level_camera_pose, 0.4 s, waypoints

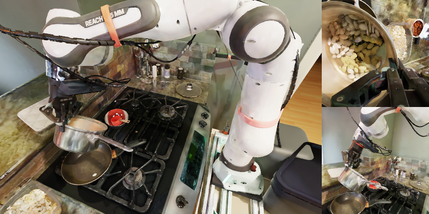R -322 396 352, -18 90 -40, -40 -44 -81, 6. Camera 699, 0 66 76, 100 0 0
R419599338482590460460456419006

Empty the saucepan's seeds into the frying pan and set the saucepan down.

R411597312470574440467433434000
